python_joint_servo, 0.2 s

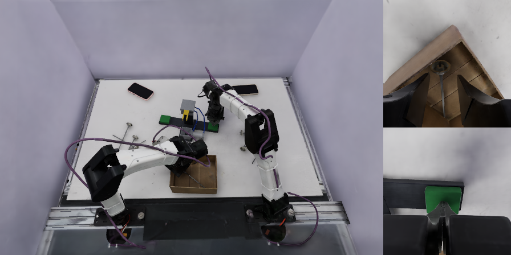R joints 26 132 113 -60 8 35, 425 -105 41, 24 -4 -97, -17 -99 0, 0. L joints -61 97 69 -63 -24 -113, 185 59 69, 35 23 -91, 76 -64 13, 43. Camera -158 15 926, 53 -1 -85, -2 -100 0
right.servo_j([0.448, 2.303, 1.972, -1.041, 0.146, 0.606])
right.gripper.move(0.000)
left.servo_j([-1.067, 1.700, 1.200, -1.101, -0.421, -1.965])
left.gripper.move(0.043)

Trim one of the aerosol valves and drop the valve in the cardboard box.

right.servo_j([0.448, 2.347, 1.955, -1.011, 0.150, 0.605])
left.servo_j([-1.066, 1.683, 1.213, -1.082, -0.431, -1.974])
left.gripper.move(0.046)
